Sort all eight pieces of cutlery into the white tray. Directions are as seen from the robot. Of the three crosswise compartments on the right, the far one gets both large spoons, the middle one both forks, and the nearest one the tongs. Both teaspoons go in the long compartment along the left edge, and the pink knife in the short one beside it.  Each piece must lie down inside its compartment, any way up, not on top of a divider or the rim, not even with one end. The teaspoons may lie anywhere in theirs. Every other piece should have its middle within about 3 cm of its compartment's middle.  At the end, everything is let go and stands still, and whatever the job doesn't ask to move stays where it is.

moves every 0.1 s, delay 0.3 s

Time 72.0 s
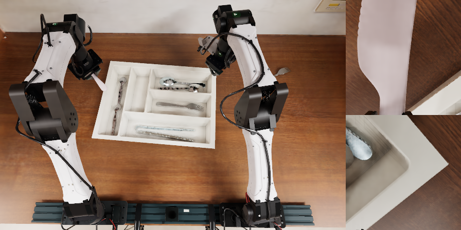C567 R545677370502600507574494567051 L428678364499599510574494567014

R540486509507527500500 L530474497508519502490
R540488510506527500500 L530475497508519502490
R540488509506527500500 L530475497509519503490
R540490510507527500500 L530476497509519503490
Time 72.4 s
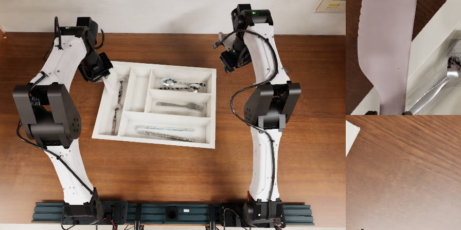C567 R559677372504600508590493543051 L437678361500599512585493553014

R540497508505528501500 L530475497508519503490
R541499508506528501500 L529475497508519503490
R541501508506528501500 L528476498509519503490
R541503506506527501500 L528476497509518504490
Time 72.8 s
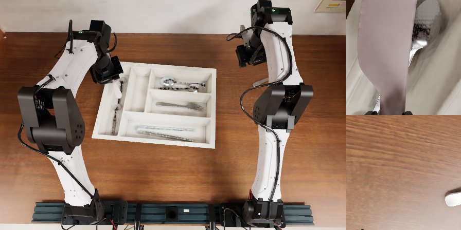C567 R572674375507599512598491516051 L447678359501599515593493537014

R540503505506527501500 L528476496508518504490
R540503505506527501500 L528476497508518504490
R539508503504527502500 L528479497509518504490
R539515503504527502500 L527482498509518504490
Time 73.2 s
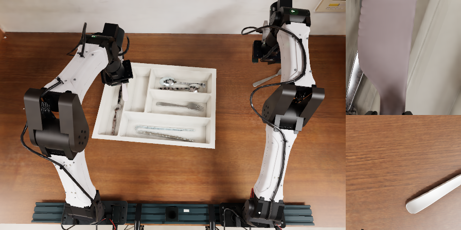C567 R585674378510598518599493487051 L456678358502598517598494520014

R535525504503527502500 L523495497508517504490
R530532501502527503500 L519507498507515503490
R525542498499525503500 L511517496504511503490
R522547495497522503500 L505520496502507502490
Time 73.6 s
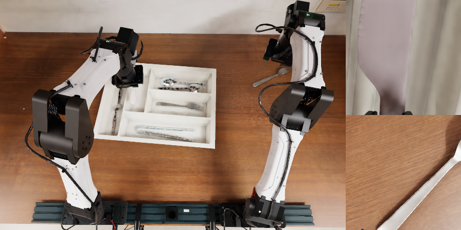C567 R598676380513597521592497460051 L465679356503598521600497502014

R515537494497516502500 L502511498502504502490
R509522493501532506500 L500513498500503502490
R504509494505548509500 L499515499499502501490
R503505496505543508500 L499512499
